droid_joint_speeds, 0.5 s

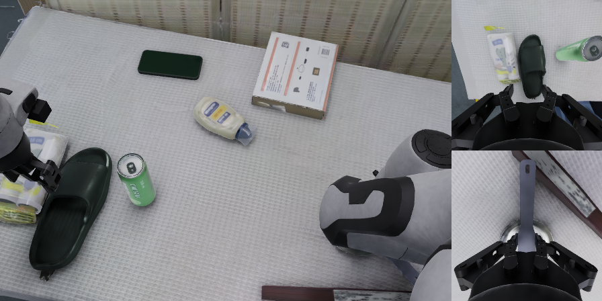R joints -6 16 4 -145 -3 161 86, 456 -263 30, 0 0 -100, -77 64 0, 36. L joints 17 -23 0 -164 1 141 -28, 334 350 169, 0 2 -100, -3 -100 -2, 65. Camera 106 -64 867, 47 13 -87, 26 -97 0

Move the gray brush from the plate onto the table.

[0.11, -0.25, 0.08, -0.11, 0.03, -0.14, 0.11, 1.00, -0.01, 0.00, 0.01, 0.00, 0.00, 0.00, 0.00, 0.23]
